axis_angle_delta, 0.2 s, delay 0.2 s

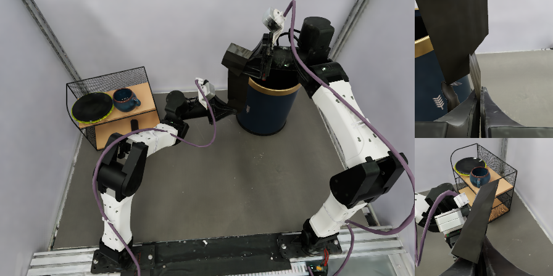R 407 -79 440, 28 96 -5, 96 -28 -3, 3. L 399 -83 262, 0 -99 16, -100 -1 -8, 3. Camera -98 39 858, 55 -4 -84, -7 -100 0

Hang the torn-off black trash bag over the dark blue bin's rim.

right position: 0.0 0.8 -0.7; rotation: -0.47 0.10 0.88 2.4; gripper: 0.0
left position: -0.2 0.7 -0.8; rotation: 0.94 0.31 -0.14 8.7; gripper: 1.8
